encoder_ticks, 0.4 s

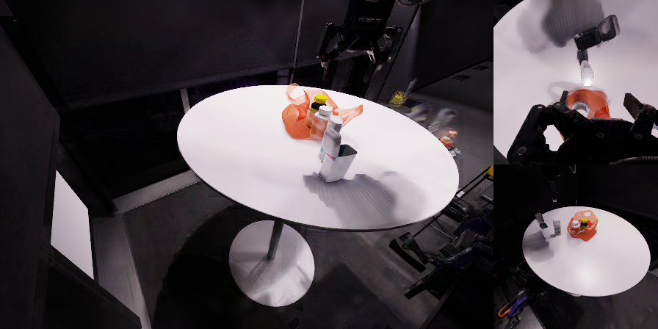R joints -3 11 12 -121 0 130 46, 560 81 208, 0 0 -100, 59 81 0, 88. Camera 294 520 332, 65 -44 -62, -54 -84 3
2013,2171,2181,674,2044,3522,2570,88

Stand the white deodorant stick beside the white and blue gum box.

done
